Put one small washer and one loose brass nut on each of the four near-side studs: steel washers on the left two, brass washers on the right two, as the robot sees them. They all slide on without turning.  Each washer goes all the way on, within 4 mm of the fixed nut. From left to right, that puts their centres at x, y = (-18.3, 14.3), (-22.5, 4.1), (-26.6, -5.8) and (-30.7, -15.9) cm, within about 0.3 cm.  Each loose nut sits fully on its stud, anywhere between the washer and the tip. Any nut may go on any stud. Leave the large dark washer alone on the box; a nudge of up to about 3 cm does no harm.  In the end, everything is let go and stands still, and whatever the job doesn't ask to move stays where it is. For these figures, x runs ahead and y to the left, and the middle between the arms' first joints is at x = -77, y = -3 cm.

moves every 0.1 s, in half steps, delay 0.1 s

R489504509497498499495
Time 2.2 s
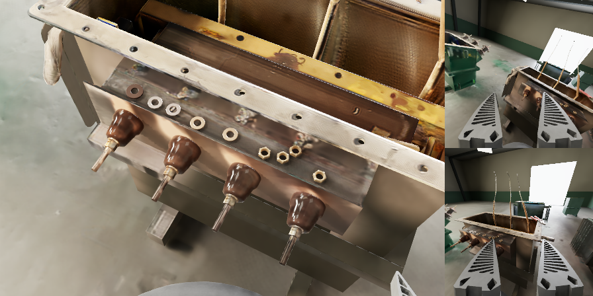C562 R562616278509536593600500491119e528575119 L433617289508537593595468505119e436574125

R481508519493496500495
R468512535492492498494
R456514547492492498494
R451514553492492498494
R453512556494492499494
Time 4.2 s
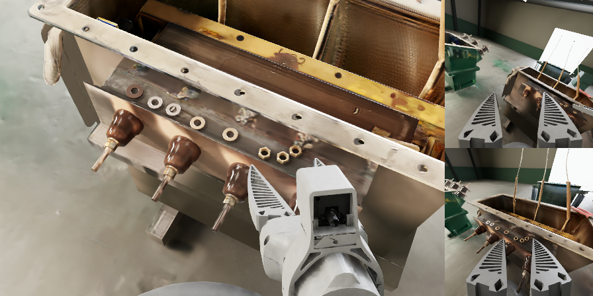C562 R523637320492559580599497511067e527614179 L433617289508537593595468505119e436574125

R453518545489494502494e419474559
R446518549489492502494e444478564
R451516550492492503494
R465514541496496500494
R483510530497498499494
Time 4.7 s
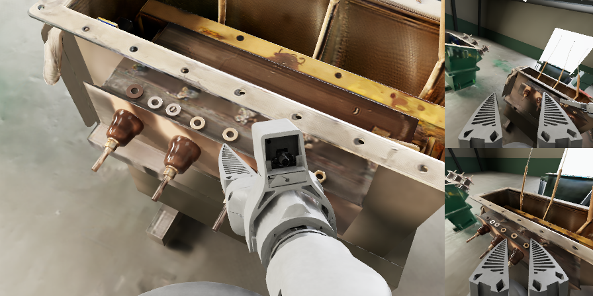C562 R512642330488565575599499517056e516610191 L433617289508537593595468505119e436574125

R490508525497498499494
R492508524496496500494
R488508522496496500494
R495508518497498499494
R496506512497500499494
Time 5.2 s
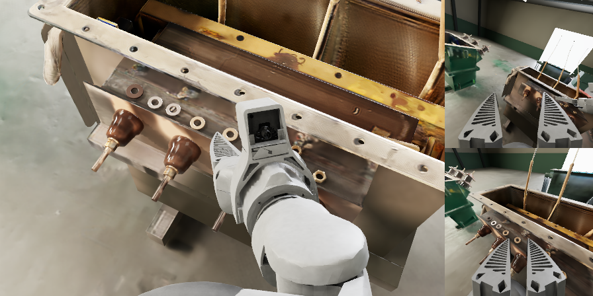C562 R509645335486568572598499520043e514608199 L433617289508537593595468505119e436574125

R498504511497500499494
R499504510496498500494
R501508509
R498506508496498500500
R499504510
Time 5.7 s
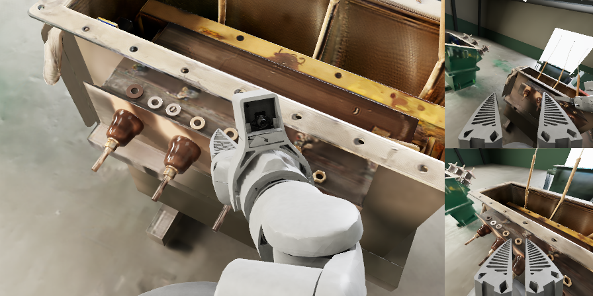C562 R507647338484570570598500522033e513607202 L433617289508537593595468505119e436574125

R503500508
R504500502
hold
hold
hold
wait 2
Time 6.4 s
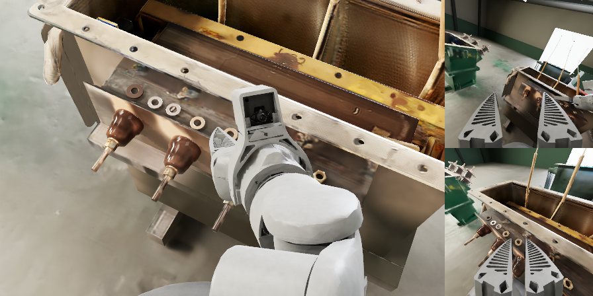C562 R508647338484570569598500522033e512606204 L433617289508537593595468505119e436574125

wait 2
R498502508500498500500
R495506518
R492510521
R489512519
R490508511
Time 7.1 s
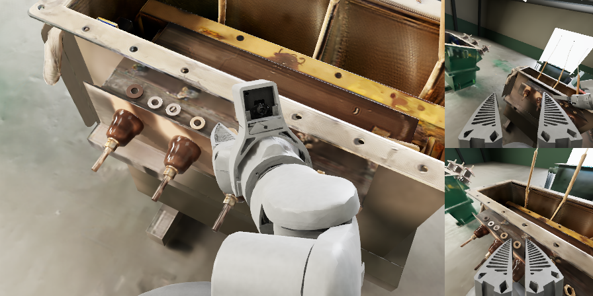C562 R508649341485571569597499522033e512606206 L433617289508537593595468505119e436574125

R492508505
R493512504
R492514503
R493516500498498501500
R494516499
